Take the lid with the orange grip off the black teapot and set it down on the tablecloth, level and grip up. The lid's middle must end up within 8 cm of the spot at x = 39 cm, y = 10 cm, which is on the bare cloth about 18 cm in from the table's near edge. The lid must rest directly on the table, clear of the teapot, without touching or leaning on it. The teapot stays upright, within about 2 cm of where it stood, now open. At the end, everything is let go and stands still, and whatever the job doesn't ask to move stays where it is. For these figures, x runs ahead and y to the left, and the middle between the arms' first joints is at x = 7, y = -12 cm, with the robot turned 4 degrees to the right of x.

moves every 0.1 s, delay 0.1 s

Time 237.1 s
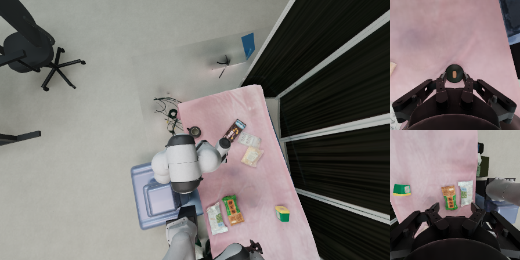C580 R563743135498600500401498484085e448657115 L543810252498598481400499507044e489652244

L499499499
L498500499
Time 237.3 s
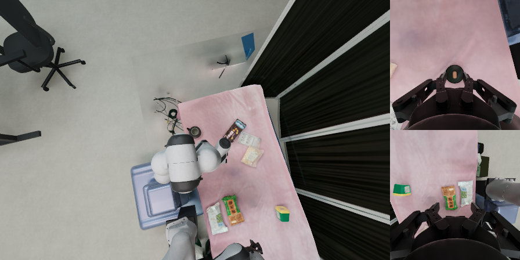C580 R563743135498600500401498484085e448657115 L543810252498598480400499508044e489652245

hold
hold
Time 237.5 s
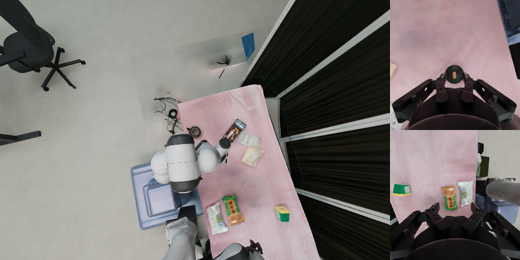C580 R563743135498600500401498484085e448657115 L543810252498598480400499508044e489652245

L500493501
L501485501
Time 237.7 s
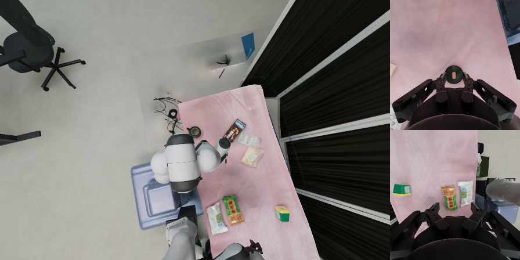C580 R563743135498600500401498484085e448657115 L542810252498598480400499508044e489652245

L501470500
L501458498498498499500
